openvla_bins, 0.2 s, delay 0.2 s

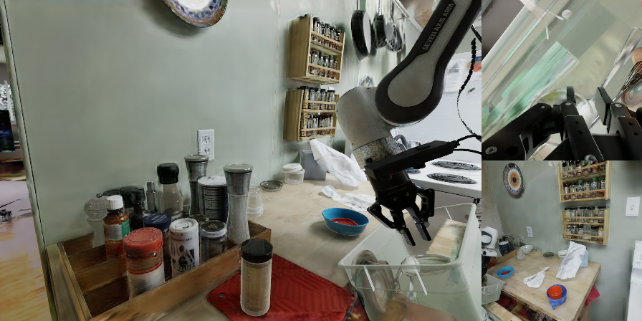R 374 162 492, 33 92 -20, -92 36 13, 27. Camera 307, 1 -98 -19

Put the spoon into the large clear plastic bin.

123 112 131 127 128 128 249
